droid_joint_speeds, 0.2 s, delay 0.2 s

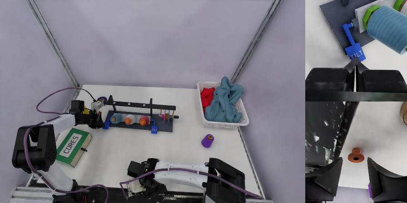R joints 74 95 57 -53 -1 -38, 90 -81 34, 0 -1 -100, 93 37 -1, 57. L joints 7 102 59 -17 35 21, 387 265 45, 48 -52 -71, -47 -83 29, 0. Camera -73 -54 849, 63 3 -77, 5 -100 0

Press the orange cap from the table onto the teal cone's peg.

[0.00, 0.00, 0.00, 0.00, 0.00, 0.00, 0.37, 0.00, 0.04, 0.02, 0.05, 0.06, 0.02, 1.00]
